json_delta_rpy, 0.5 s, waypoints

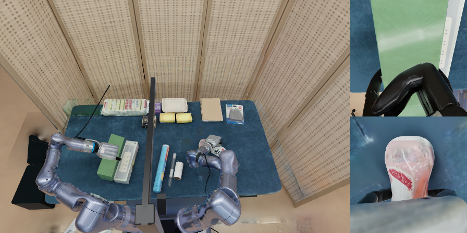R 459 -303 34, 0 0 -100, 87 -48 0, 52, tips -10 93 123, -21 136 144, -26 78 89, -36 77 70, -51 83 61. L 351 302 164, -7 19 -98, -17 -97 -17, 78, tips 26 77 130, 41 143 141, 37 73 85, 46 78 65, 62 74 56. Camera -146 -46 1272, 57 -1 -82, -2 -100 0

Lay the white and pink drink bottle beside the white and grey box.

{"right": {"position": {"x": 0.1, "y": -1.2, "z": 7.0}, "rotation": {"roll": 0.1, "pitch": 0.0, "yaw": 0.0}, "grip": 0.03}, "left": {"position": {"x": 0.0, "y": 0.1, "z": 0.0}, "grip": 0.33, "thumb": {"thumb_x": 0.0, "thumb_y": -0.1, "thumb_z": 0.1}, "index": {"index_x": 0.0, "index_y": -0.3, "index_z": 0.0}}}
